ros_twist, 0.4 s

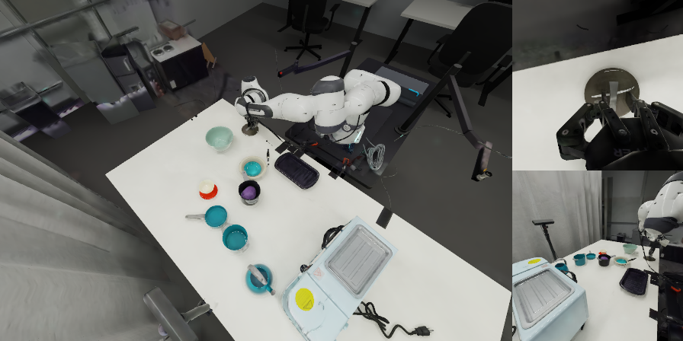R 299 -500 32, -1 0 -100, 20 98 0, 40. Camera 970 154 990, -39 -36 -85, -67 74 -1

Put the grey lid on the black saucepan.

twist: {linear: {x: 0.000, y: 0.001, z: -0.001}, angular: {x: 0.00, y: 0.00, z: 0.00}}
gripper: {position: 0.039}
